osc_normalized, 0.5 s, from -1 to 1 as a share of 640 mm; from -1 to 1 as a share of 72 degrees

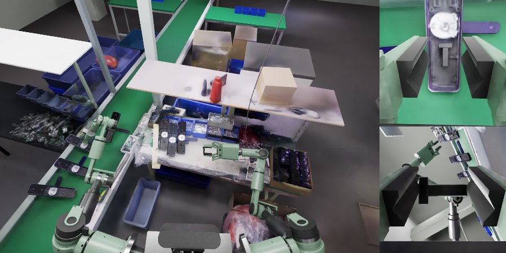R 540 -92 231, 12 98 -14, -51 -6 -86, 42. L 648 686 152, 17 55 -82, 96 -28 0, 28. Camera -108 5 1244, 63 0 -77, 2 -100 2

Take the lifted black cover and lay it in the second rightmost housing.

[-0.023, 0.111, 0.079, 0.207, 0.169, 0.064, 0.17, 0.000, 0.000, 0.000, 0.000, 0.000, 0.000, 0.20]
